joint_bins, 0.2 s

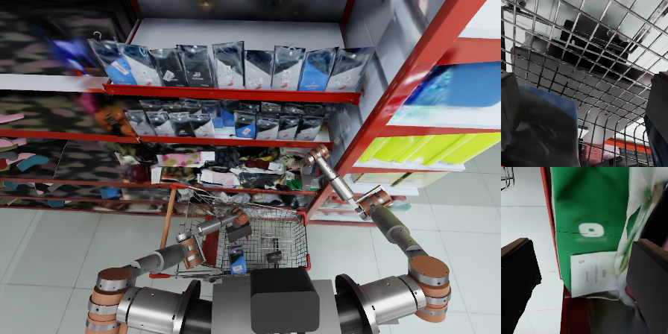R joints -45 75 61 -70 23 105 -54, 546 -264 394, 8 -15 -99, 99 -8 9, 50. L joints -113 -104 144 -36 -37 69 -71, 289 102 122, -38 -9 -92, 35 -93 -5, 71. Camera 25 55 1538, 48 -2 -88, -4 -100 0

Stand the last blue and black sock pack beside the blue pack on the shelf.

128 128 128 128 128 128 128 177 128 128 128 128 127 128 128 255
